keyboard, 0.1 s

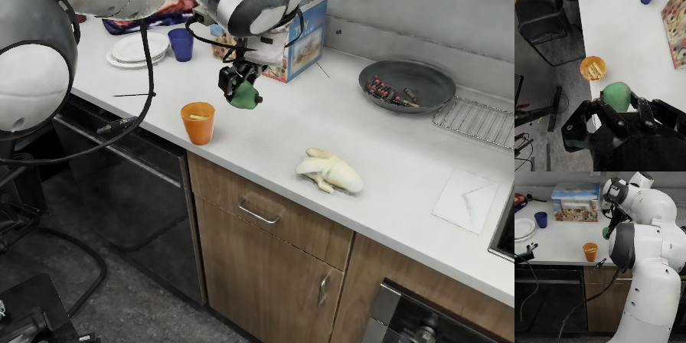R -39 466 788, -27 91 32, 68 -5 73, 56. Camera 811, 0 66 75, 100 0 0

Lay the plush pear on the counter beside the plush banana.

> d16 f8 s3 i3 q2 j2 x40
